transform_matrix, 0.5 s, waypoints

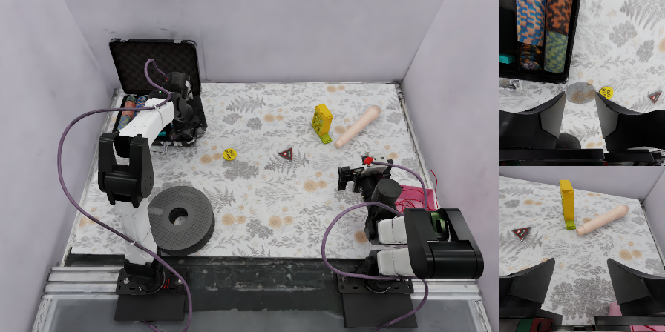R 320 -290 95, 98 11 -15, 13 -99 9, 91. L 471 214 99, 49 -11 -87, 17 -96 21, 52. Camera -181 22 943, 51 1 -86, 0 -100 -2
right matrix: 0.139 0.128 0.982 0.320 0.108 -0.988 0.114 -0.290 0.984 0.090 -0.151 0.095; gripper: 0.091
left matrix: 0.856 0.165 0.490 0.471 0.246 -0.963 -0.105 0.214 0.455 0.211 -0.865 0.099; gripper: 0.052

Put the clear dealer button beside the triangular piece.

right matrix: 0.138 0.128 0.982 0.320 0.108 -0.988 0.114 -0.290 0.984 0.090 -0.150 0.095
left matrix: 0.846 -0.427 0.321 0.434 -0.396 -0.904 -0.158 0.018 0.357 0.007 -0.934 0.070; gripper: 0.040
